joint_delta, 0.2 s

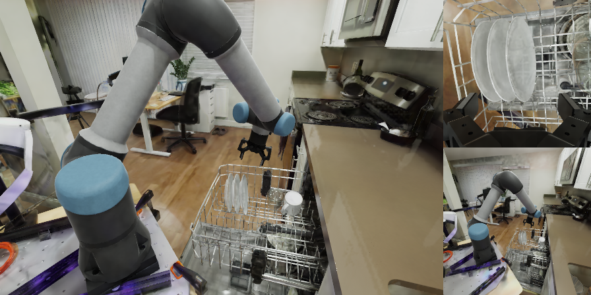R joints -180 -52 100 -130 -82 -34, 596 168 -24, -12 15 -98, 54 -82 -19, 85. Camera 8 -405 454, 53 72 -45, 81 -59 0

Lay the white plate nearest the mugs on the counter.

R526568483460507449500
